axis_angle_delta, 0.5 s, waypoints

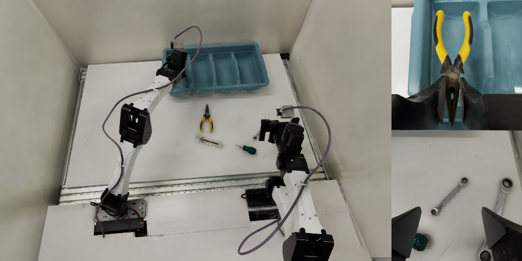R 252 -338 147, 91 -8 -39, -6 -100 7, 85. L 609 40 133, 85 0 -53, -2 -100 -2, 21. Camera -179 10 979, 47 -3 -88, -9 -100 -1

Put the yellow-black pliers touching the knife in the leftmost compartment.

right position: 0.0 0.0 0.0
left position: 2.2 -0.6 -8.0; rotation: -0.48 -0.87 0.09 1.1; gripper: 0.0
